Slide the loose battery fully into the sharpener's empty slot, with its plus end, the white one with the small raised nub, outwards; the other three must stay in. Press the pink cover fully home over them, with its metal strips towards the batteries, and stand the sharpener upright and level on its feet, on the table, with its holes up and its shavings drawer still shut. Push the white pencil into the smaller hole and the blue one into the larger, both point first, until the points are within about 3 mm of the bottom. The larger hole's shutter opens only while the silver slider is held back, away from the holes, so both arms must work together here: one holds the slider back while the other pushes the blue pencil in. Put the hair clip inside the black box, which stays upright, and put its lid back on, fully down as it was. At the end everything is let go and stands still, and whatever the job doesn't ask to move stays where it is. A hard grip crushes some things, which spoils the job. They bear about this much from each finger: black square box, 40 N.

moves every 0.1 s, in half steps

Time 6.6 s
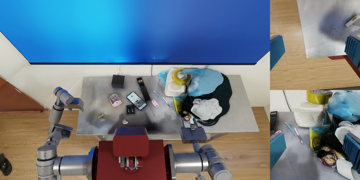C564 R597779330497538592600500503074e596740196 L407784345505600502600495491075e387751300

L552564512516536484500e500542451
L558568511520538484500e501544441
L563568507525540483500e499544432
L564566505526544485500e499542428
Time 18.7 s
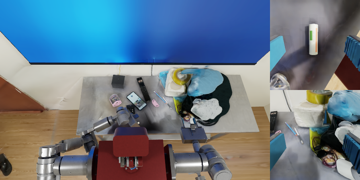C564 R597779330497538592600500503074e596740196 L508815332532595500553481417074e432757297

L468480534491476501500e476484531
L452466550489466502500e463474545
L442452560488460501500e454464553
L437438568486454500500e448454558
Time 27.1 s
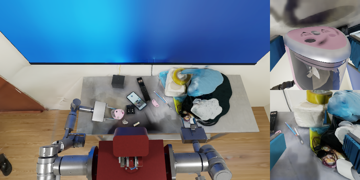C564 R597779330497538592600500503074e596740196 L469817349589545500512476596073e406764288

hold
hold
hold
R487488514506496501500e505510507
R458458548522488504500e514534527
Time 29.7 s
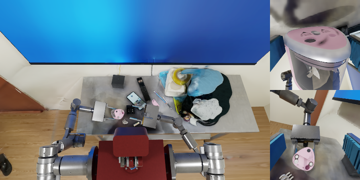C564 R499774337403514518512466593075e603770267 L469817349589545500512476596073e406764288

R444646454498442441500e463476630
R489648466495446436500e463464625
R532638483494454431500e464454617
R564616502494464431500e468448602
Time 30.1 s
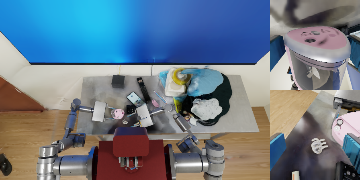C564 R499805330421558481463479590075e596763292 L469817349589545500512476596073e406764288

R585590517495474436500e473448587
R588562522493484444500e477452569
R574536522495490457500e482462549
R546516514497494475500e489478527
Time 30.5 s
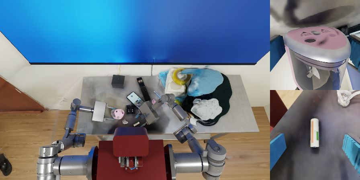C564 R515816334449581470449499586075e591755305 L469817349589545500512476596073e406764288

R516504506500498490500e497492509
hold
hold
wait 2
R497504499500500500495
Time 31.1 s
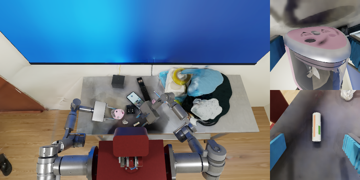C564 R517817334452582470448501585073e591754307 L469817349589545500512476596073e406764288

R493508497500500500495
R491510497500500500493
R492508498500500500493
R492508498500500500493
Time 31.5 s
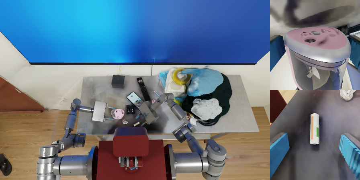C564 R515818334452582470448501586065e589754306 L469817349589545500512476596073e406764288

R491510497500498500493
R489510495500498500493
R491510497501500502493
R492512496501500502493
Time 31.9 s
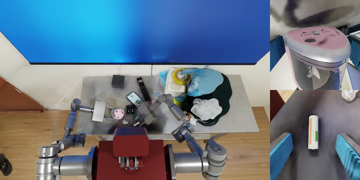C564 R513821334451582470448500585055e588754306 L469817349589545500512476596073e406764288

R492514496500500500493
R496512498500500500493
R499510498500500500493
R500504500500500500493
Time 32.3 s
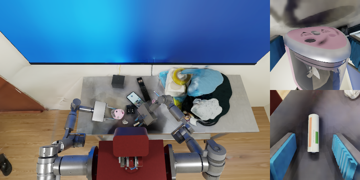C564 R512823333451582470448500585046e587754305 L469817349589545500512476596073e406764288

R500500500500500500493
R498500501500500500493
R500500500500500500493
R500500500500500500493
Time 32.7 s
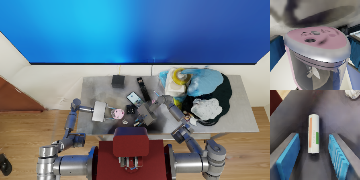C564 R512823333451582470448500585036e587754305 L469817349589545500512476596073e406764288

R500500500500500500493
R500500500500500500493
R500500500500500500493
R500500500500500500493
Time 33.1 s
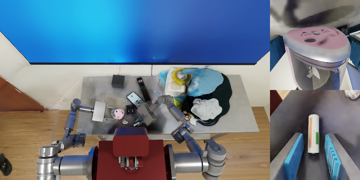C564 R512823333451582470448500585027e587754305 L469817349589545500512476596073e406764288

R500500500500500500493
R500500500500500500493
R500500500500500500493
R500500500500500500493
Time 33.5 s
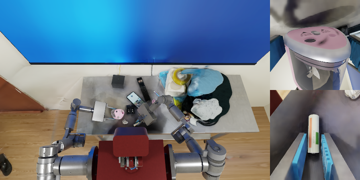C564 R512823333451582470448500585017e587754305 L469817349589545500512476596073e406764288

R500500500500500500493
R500500500500500500494
R500500500500500500495
R500500500500500500495
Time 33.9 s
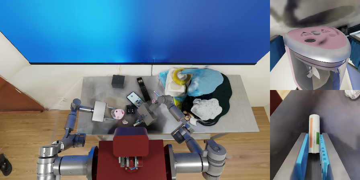C564 R512823333451582470448500585014e587754305 L469817349589545500512476596073e406764288

R500500500500500500495
R500490500500500500506
R500478500
R500474500
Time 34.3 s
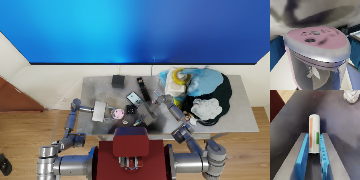C564 R512821333452582470448500585014e587754306 L469817349589545500512476596073e406764288

R500474500
R500474500
R500474500e512490511
R501486502e510492510
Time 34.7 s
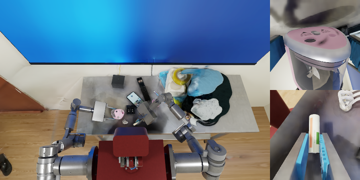C564 R512815332452582470448501585014e589753307 L469817349589545500512476596073e406764288

hold
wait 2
R499498498e498500501
R494496495497502502500e500500500
R489494488492504503500e500500500
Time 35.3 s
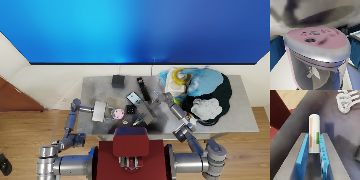C564 R511814332451581469448501586014e589753307 L469817349589545500512476596073e406764288

R485490481489504505500e502500499
R479486476486506507500e502502496
R474482469483510507500e504504495
R470478467481512508500e505504494
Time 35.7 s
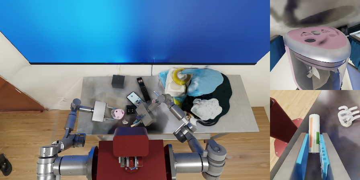C564 R506811327445575464453508588014e590753307 L469817349589545500512476596073e406764288

R468474464478512510500e504504495
R466470461474512511500e504504495
R464466459468514510500e504504495
R464462459465516509500e504506492
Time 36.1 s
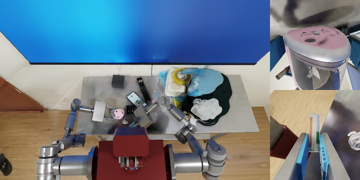C564 R499804318435561455461524589014e591754306 L469817349589545500512476596073e406764288

R464458459464516511500e506506491
R466454461459518511500e506506491
R466450465455520509500e506506491
R467448469454518507500e504506492
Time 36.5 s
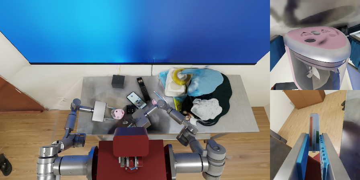C564 R491794311424541449471549582014e592756304 L469817349589545500512476596073e406764288

R469446476451518507500e504506492
R471446483447520505500e506506491
R474448491445520504500e508508490
R476450497445520504500e506508488
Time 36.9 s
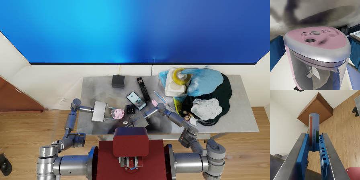C564 R485782308416517449479577561014e593757302 L469817349589545500512476596073e406764288

R479452505442520504500e506508488
R484458511439518503500e506508488
R485464520438518502500e505508489
R488470528438518499500e506508488
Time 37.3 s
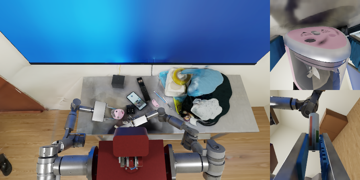C564 R481774311409495459484596523014e595759299 L469817349589545500512476596073e406764288

R492478535438518499500e508508487
R496488539438518499500e508508487
R500498542437518500500e506506488
R502506545438516499500e505506489
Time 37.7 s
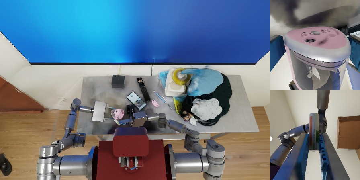C564 R481772320404481478485597479014e596760297 L469817349589545500512476596073e406764288

R506514547438516499500e505506489
R509522548441516499500e505506489
R510532546444514500500e502506489
R512534545447514500500e502506489
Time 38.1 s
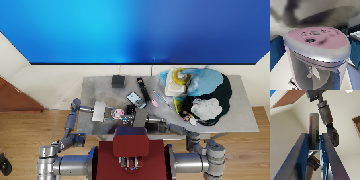C564 R483777331403476499481579442014e597761295 L469817349589545500512476596073e406764288

R516538540448514499500e506506488
R518544536451514500500e509506489
R518546534454514500500e506506491
R518546529457512501500e506504491
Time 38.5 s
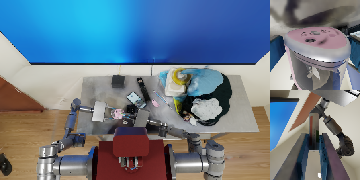C564 R486786339404479517474554420014e598763293 L469817349589545500512476596073e406764288

R520546525461512500500e506504491
R519542521466510499500e506504491
R517538515471510500500e504504492
R514532513478508500500e501502494
